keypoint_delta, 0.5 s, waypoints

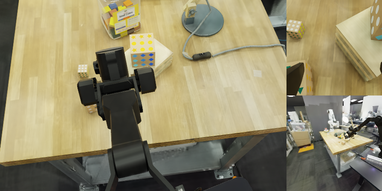R -89 631 378, -15 72 68, 98 0 22, 82. Camera 743, -2 89 46, 100 3 0

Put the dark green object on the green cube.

R453531441477500475476499509
